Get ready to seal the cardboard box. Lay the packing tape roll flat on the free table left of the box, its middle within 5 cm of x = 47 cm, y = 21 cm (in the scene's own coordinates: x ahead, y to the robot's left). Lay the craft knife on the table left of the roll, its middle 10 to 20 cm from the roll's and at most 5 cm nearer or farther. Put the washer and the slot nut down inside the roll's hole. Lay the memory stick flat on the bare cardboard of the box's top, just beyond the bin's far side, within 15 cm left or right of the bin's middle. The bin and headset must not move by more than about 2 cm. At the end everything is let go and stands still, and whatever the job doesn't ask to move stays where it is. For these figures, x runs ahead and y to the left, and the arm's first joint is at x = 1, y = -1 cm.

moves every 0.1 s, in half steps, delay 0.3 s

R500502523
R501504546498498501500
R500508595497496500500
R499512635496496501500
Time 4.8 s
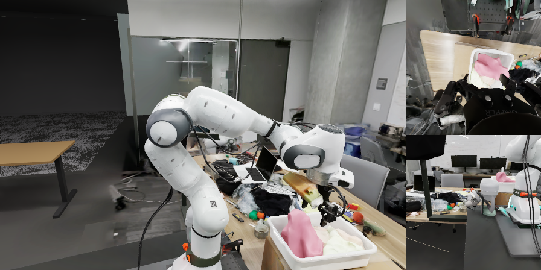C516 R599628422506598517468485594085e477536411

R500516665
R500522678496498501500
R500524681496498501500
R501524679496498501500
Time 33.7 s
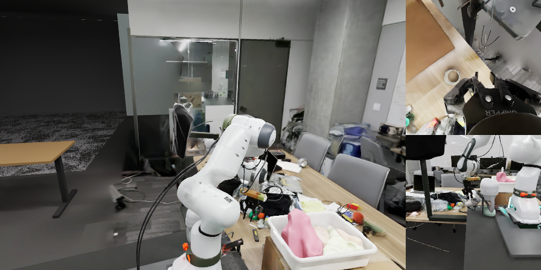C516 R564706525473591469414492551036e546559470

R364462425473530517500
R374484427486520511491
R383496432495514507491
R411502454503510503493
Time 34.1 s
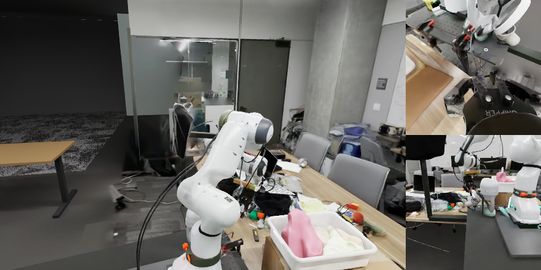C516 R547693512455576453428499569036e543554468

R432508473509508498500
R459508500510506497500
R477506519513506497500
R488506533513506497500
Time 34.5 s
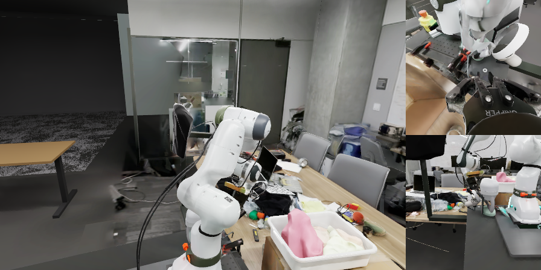C516 R531692498449568448431503572027e539550465

R492506540513508497500
R492506540512508498500
R492508540512506498500
R494506533510504500500
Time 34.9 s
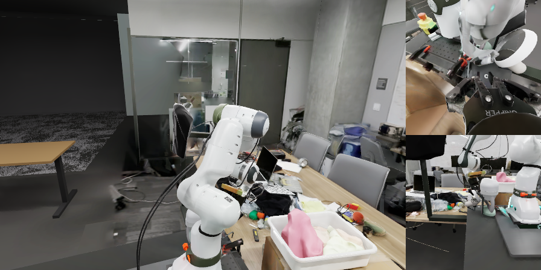C516 R528692494449568448431503572027e537548463

R495504522507502499500
R497502513
R501500504
hold
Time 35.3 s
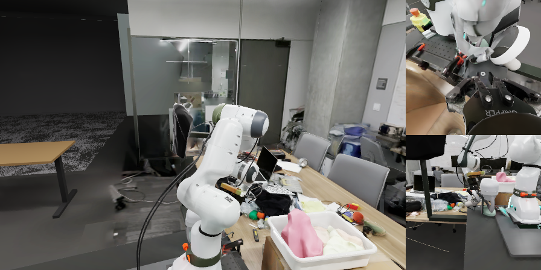C516 R527692498448571452433501574027e536547463

hold
hold
hold
hold
R489518486
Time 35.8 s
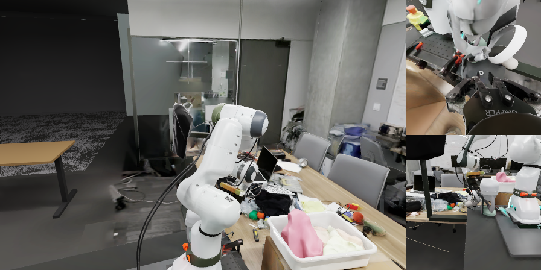C516 R527692499449572453433501574027e536547463

R475532476
R471536474
R469542474
R471542480
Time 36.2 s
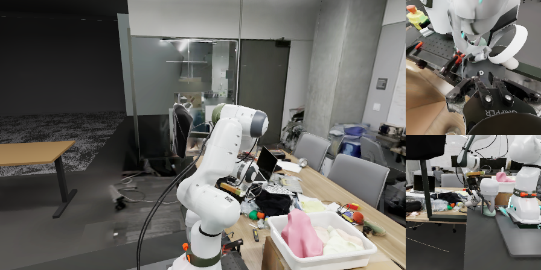C516 R527693499448572453433500574027e536547463

R475540485
R478534489
R484530493
R487528497
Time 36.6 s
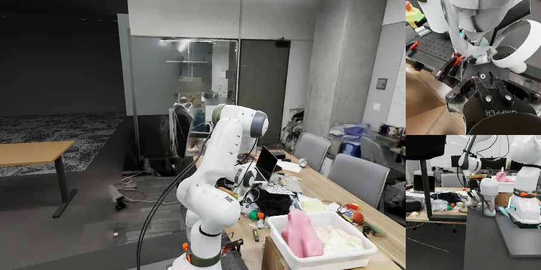C516 R523698495449572454433500574027e536548464

R489528499
R490526500
R492526499
R493526501
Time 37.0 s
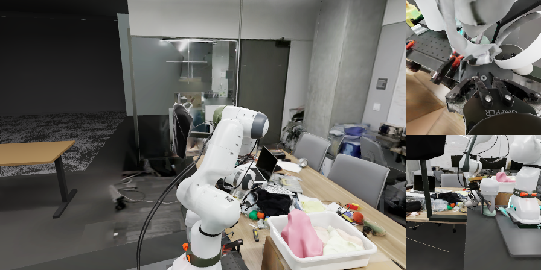C516 R522701494448572454433500574027e537549465

R496522501
R496520501
R497518503
R498516501
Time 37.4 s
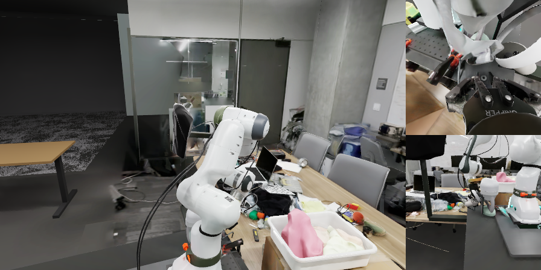C516 R521703493448572454433500575027e538551466

R498514501
R498514501
R498512501
R498512501
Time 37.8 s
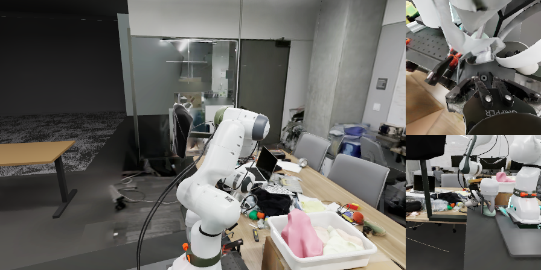C516 R521704493448572454434500575027e539551467

R500512503
R501508504
R503506503
R504502502
R504502502
R504502502
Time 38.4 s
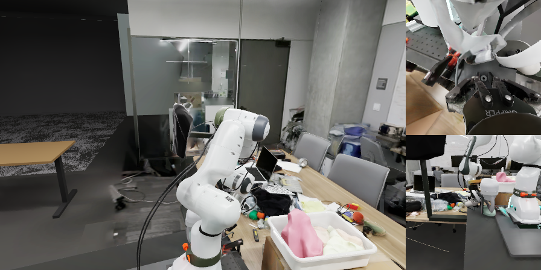C516 R520705493448572454433500575027e539552468

R504502502
hold
hold
hold
hold
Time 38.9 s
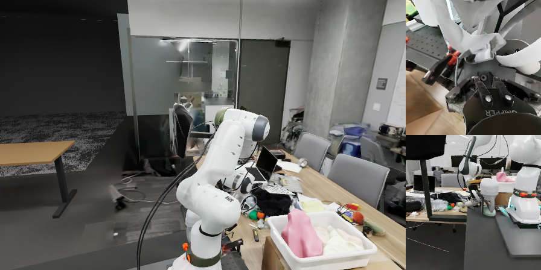C516 R521705494448572453433500574027e539552468

R502502499500500500473
R502502499500500500473
R502502499500500500475
R499496498500500500483
R497496497500500500483
